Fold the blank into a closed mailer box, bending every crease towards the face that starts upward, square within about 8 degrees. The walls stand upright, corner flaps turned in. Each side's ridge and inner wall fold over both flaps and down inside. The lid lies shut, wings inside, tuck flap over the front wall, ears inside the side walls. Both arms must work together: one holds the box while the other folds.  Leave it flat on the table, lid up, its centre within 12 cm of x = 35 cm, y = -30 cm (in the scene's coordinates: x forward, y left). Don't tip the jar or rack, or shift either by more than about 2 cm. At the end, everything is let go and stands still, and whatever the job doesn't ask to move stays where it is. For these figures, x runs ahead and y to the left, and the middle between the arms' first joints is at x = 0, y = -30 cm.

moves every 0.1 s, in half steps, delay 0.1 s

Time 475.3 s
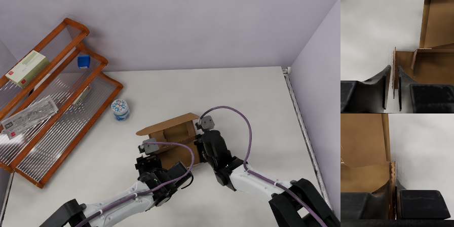C562 R529724335474567570593498537008 L479717313461555574591514538016

L491520472473500479505
L500510466472500465509
L511490468474500455506
L519480471468500454509
L525484473462502462506
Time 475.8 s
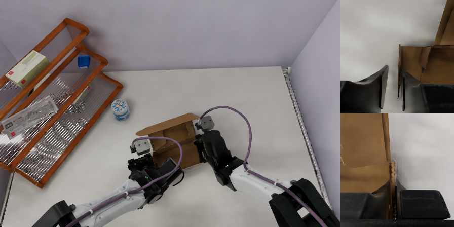C562 R529724335473567570593499537008 L476720309466568565592509538026

L525492473453502468509
L531488477451504470506
L529488481463504476500
L523498481473506485500
L519508479480508493500
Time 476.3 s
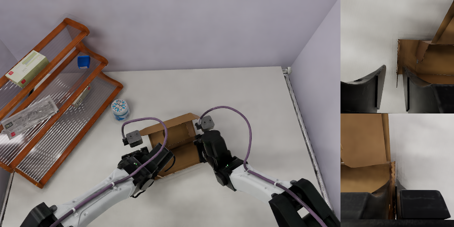C562 R529724335473567570593499537008 L477717307478584549592501540036

L519506485486508495500
L518502493492506496500
L518498497494506496500
L516498499496506496500
L512496501
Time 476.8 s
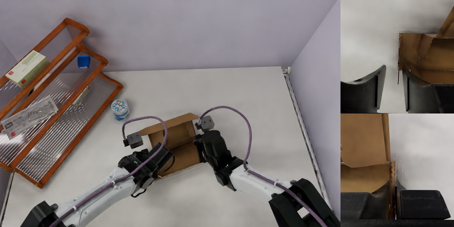C562 R529724335473567570593499537008 L478718305480587544592502539036

L506498500
hold
hold
hold
hold
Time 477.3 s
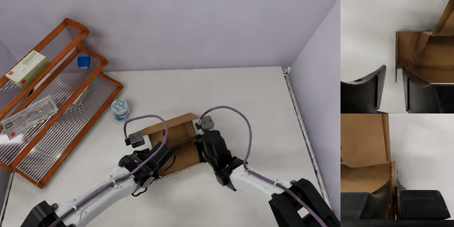C562 R529724335473567570593499537008 L479717305482588543593501537036

L508500500500498500505
L516502499502498502505
L518502501502498502509
L516500501502498502507
L510498504502496500511
L506496508502494500507
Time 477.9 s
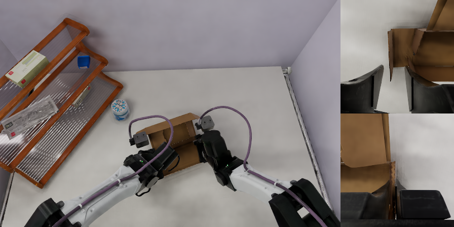C562 R529724335473567570593499537008 L482718305482588543594502535047

L506498508504494500509
L506500506502494500505
L508500506502494500507
L508498506502494500500
L510498506504494500507
